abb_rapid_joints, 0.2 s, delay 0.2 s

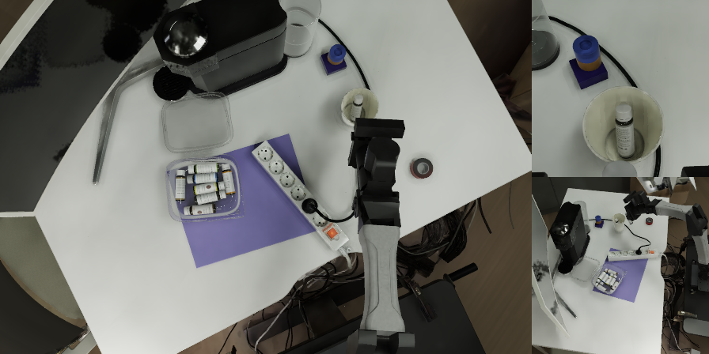R joints -29 119 98 -20 -1 0, 487 -266 177, 68 -36 -65, -47 -88 0, 19. Camera 442 -9 1303, 5 -3 -100, -42 -91 0
MoveAbsJ [-28.8,118.8,98.2,-19.7,-0.7,-0.5], vmax, fine, tool0;
g_MoveTo 19.3;

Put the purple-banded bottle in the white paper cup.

MoveAbsJ [-29.0,118.7,99.2,-18.9,-0.6,-0.2], vmax, fine, tool0;
g_MoveTo 0.0;
